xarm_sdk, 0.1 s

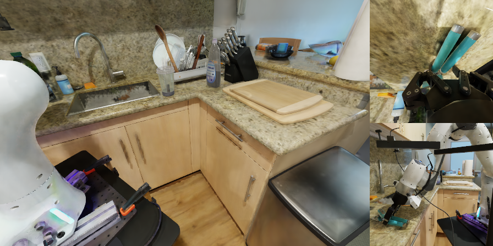R 45 628 172, 9 49 -87, -94 32 9, 68. Camera 49 -433 513, 66 52 -55, 59 -81 -6
arm.set_servo_cartesian([45.5, 628.0, 172.2, 174.4, 29.5, -111.3])
arm.set_gripper_position(654)

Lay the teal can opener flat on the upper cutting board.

arm.set_servo_cartesian([44.5, 628.2, 173.0, 174.3, 29.6, -110.9])
arm.set_gripper_position(260)
